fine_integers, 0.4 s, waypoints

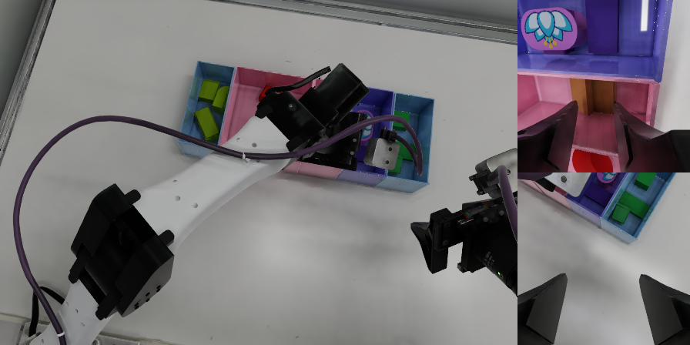R 308 -225 191, 65 40 -65, 52 -86 -1, 79. L 441 -60 59, 23 -46 -86, -96 3 -27, 41. Camera 187 21 746, 25 4 -97, 17 -99 0
30826,-22522,19111,-25660,-7090,-11775,7948,44144,-6021,5945,19438,-21464,7679,4067

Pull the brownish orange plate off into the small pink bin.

30826,-22523,19111,-25661,-7090,-11775,7934,45361,-2650,13123,19954,-20589,8448,4002
